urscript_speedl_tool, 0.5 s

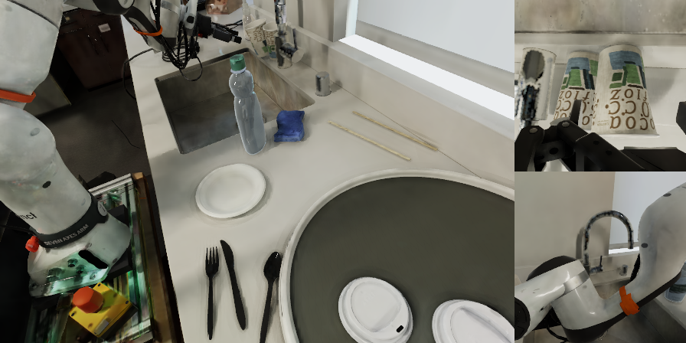R -125 357 1087, 87 48 14, -20 8 98, 88. Camera 442, -11 69 71, 99 16 0

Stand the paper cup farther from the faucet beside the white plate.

speedl(in_tool([-0.018, -0.002, 0.073, 0.01, -0.02, -0.01]), a=5)
rq_move(0)
